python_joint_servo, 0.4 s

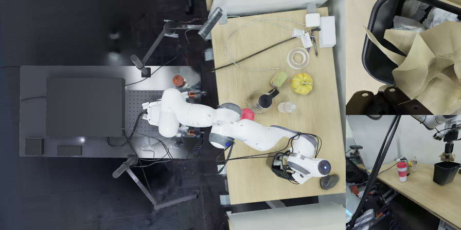R joints -6 41 -21 -70 4 108 64, 672 -295 220, -9 -14 -99, 100 2 -9, 70. Camera 54 -12 1997, -2 0 -100, 100 1 -2
arm.servo_j([-0.111, 0.716, -0.372, -1.216, 0.074, 1.883, 1.110])
arm.gripper.move(0.070)

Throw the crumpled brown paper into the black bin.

arm.servo_j([-0.136, 0.759, -0.379, -1.153, 0.093, 1.852, 1.157])
arm.gripper.move(0.032)
